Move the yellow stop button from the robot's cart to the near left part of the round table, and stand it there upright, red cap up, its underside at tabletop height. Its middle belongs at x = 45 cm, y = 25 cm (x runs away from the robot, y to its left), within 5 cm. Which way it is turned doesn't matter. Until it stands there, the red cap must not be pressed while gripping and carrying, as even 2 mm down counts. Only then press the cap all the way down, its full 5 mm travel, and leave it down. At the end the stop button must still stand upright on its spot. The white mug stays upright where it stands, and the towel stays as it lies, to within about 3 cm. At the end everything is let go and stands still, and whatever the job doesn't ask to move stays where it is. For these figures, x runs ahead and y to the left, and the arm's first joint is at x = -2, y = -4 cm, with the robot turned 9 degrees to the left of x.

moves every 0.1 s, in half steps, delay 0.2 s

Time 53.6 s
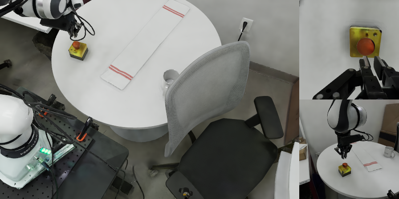C564 R407739456500600500405500532019e394595370

R493482474497500500540
R493498477497500500540
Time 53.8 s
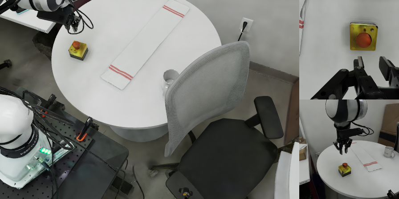C564 R408732456500600501405500532038e394592366

R495498481497500500536
R495496483499498502526
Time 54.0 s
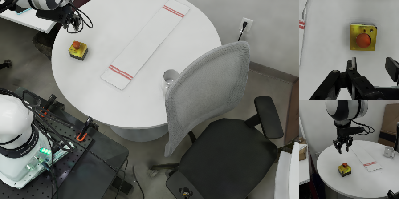C564 R407731456500600500405500532057e393591365

R496494486500498500516
R497492490500498500506
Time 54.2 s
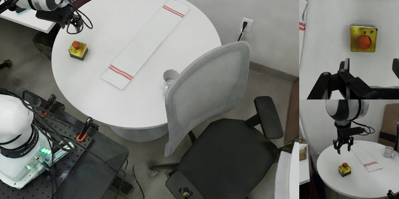C564 R407731455500600500405500532077e393591365

R499492494
R502494497
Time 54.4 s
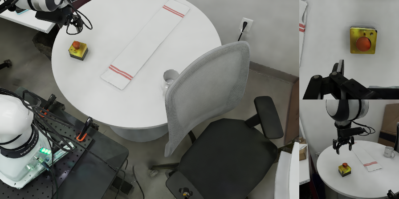C564 R407731454500600499405500532089e393590365

R503498500
hold
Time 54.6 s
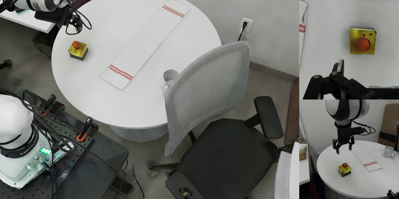C564 R406730453500600500405500532089e393590364

hold
hold
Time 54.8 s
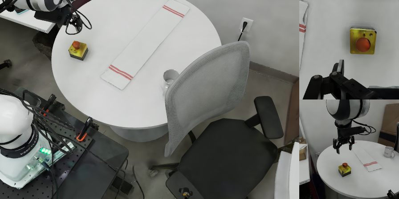C564 R407730453500600500405500531089e393590364

hold
hold
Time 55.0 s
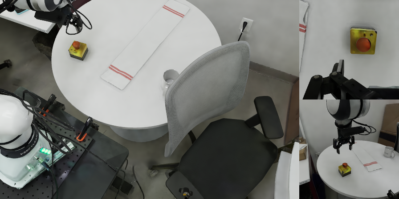C564 R407730453500600500405500531089e393590363

hold
hold
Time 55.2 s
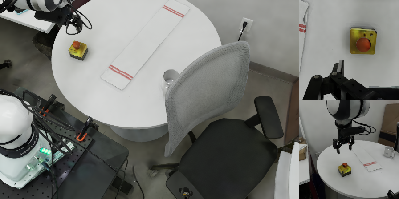C564 R407730453500600500405500531089e393590363

hold
hold
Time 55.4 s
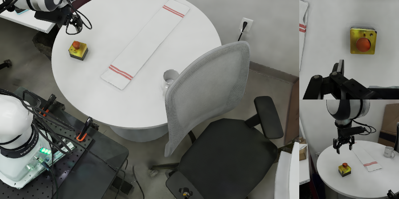C564 R407730453500600500405500531089e393590363

hold
hold
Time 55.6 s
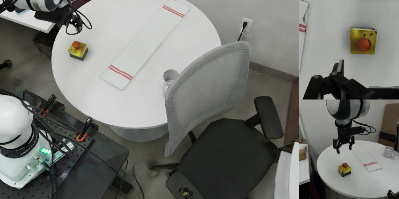C564 R407730453500600500405500531089e393590363

hold
hold
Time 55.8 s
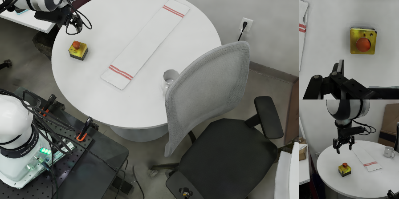C564 R407730453500600500405500531089e393590363

hold
hold
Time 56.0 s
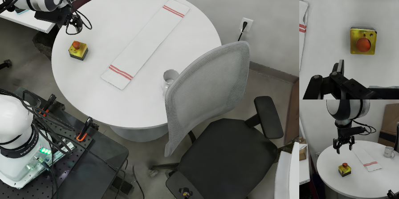C564 R407730453500600500405500531089e393590364

done
